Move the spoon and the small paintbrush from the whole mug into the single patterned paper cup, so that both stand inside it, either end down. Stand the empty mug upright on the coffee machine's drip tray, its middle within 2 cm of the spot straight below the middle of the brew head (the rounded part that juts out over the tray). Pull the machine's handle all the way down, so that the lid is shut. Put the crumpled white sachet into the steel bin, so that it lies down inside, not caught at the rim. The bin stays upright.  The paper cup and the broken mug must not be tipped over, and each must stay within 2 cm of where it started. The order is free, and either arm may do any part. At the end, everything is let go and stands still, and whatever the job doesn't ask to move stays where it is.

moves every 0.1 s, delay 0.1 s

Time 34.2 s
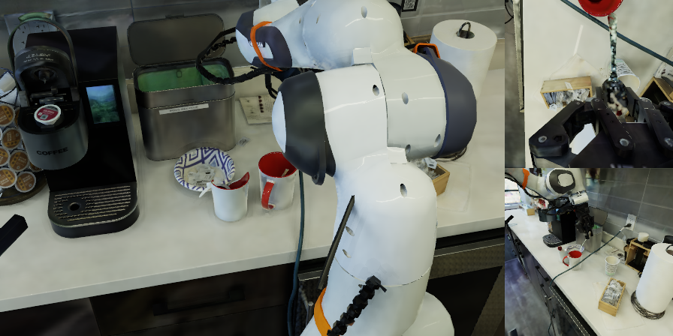C542 R542680507528594521452495588034e536598376

R537501549507498494490
R529502540505498494490
R530500541505498494490
R530499542506498494490
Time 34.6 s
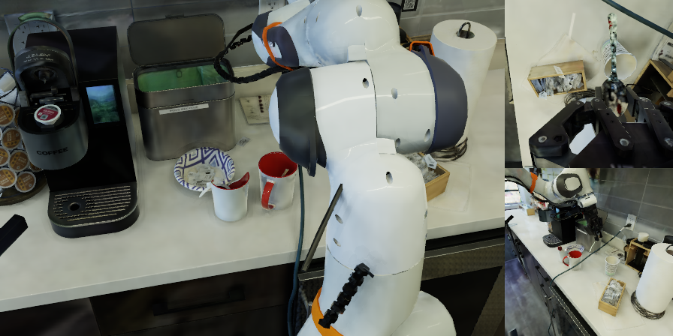C542 R550681516530592527453490588034e536600381

R532498544506498494490
R530499539505498494490
R526499536505498494490
R522499533504498495490
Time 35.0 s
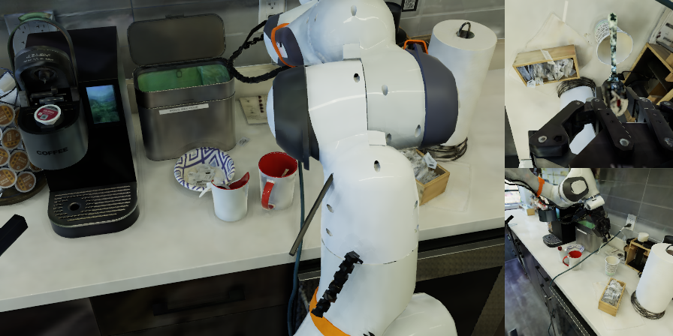C542 R557681524533589532453486587034e535602385

R519499530503498495490
R517498527503498496490
R515498524502497496490
R514499522502497496490
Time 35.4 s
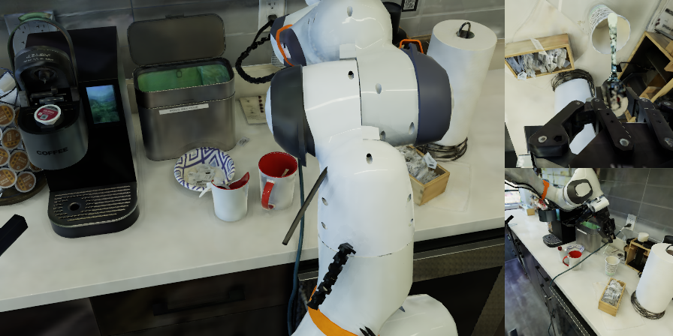C542 R562681530535587535453484587034e535604389

R513499521502498496490
R512499520502498497490
R512499520502498497490
R511499519501498497490
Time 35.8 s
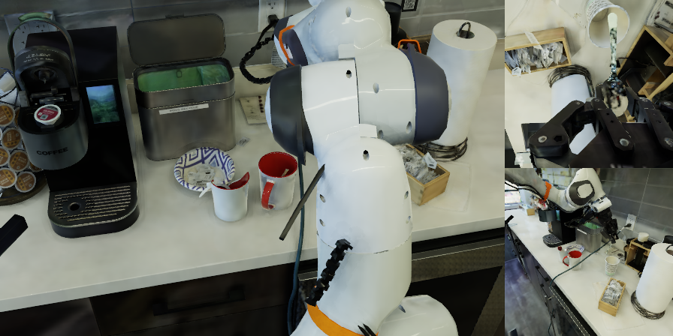C542 R564681532536586537452483586034e535605391

R509499517501498497490
R507499515501498497490
R506499513500497498490
R506499512500498498490
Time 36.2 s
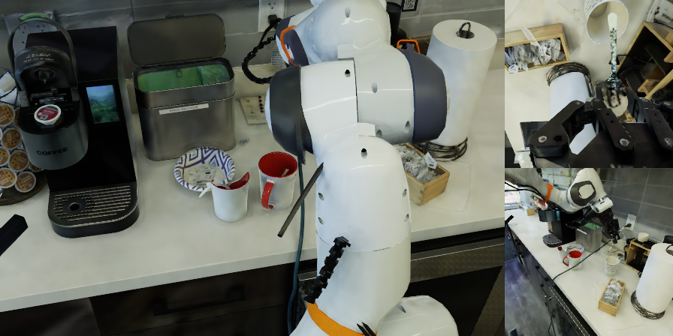C542 R565680534536585538452482586034e535606392

R506499512500498498490
R504500511
R502501508
R500501505
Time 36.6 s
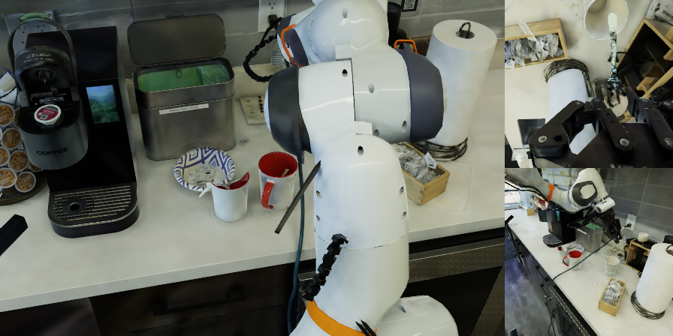C542 R567680536537585538451483585034e534607393

hold
hold
R500499498
R500499498
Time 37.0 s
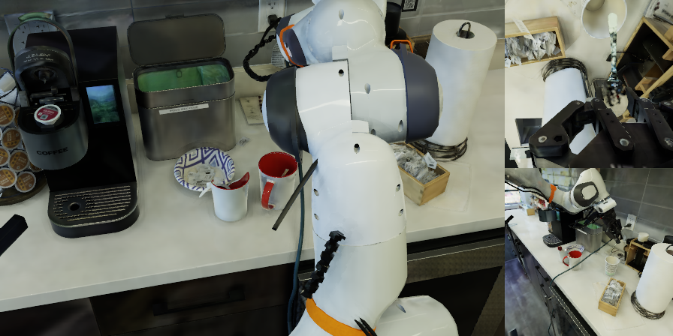C542 R567680537537584538450483585034e534608395

R500500497
R499500497
R499500498
R499500498
R499500498
R499500498
R498512499500496500490
R497525500500492499490
R497538503496493499490
R498547506493495500490
R499538508494497500490
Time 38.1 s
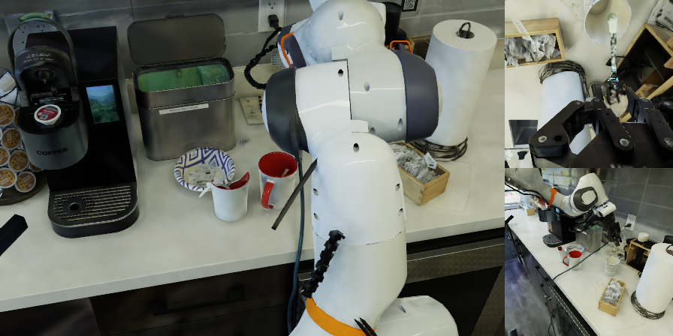C542 R566686537536585539446485583034e534609396

R499538513492498500490
R500538517491499500490
R500530516492500500490
R501531516492500500490
